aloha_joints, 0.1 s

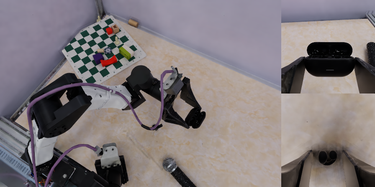R joints 83 107 55 -2 31 33, 115 88 19, 54 44 -72, 64 -77 1, 43. L joints -28 123 72 70 68 -18, 366 -70 206, -11 -99 12, -99 12 2, 69. Camera 142 -5 753, 35 19 -92, 49 -87 1
[-0.487, 2.141, 1.257, 1.214, 1.183, -0.314, 0.79, 1.446, 1.872, 0.957, -0.033, 0.534, 0.574, 0.50]

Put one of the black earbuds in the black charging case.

[-0.487, 2.141, 1.257, 1.214, 1.183, -0.314, 0.32, 1.446, 1.872, 0.956, -0.033, 0.534, 0.574, 0.45]
